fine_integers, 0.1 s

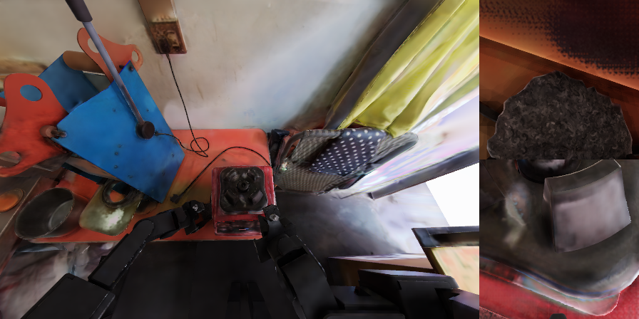R 287 -34 926, 69 32 -66, 39 -92 -3, 0. L 341 161 740, 35 -62 -70, -90 -44 -6, 57. Base. Camera 219 26 1382, 50 0 -86, 0 -100 0
28715,-3371,92602,-26432,-5166,-11931,0,34076,16094,74011,21938,-14104,9670,5724,0,0,0

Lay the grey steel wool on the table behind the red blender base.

28682,-4142,91526,-26790,-5590,-11785,0,34066,16101,73987,21930,-14110,9662,5377,3,0,-6
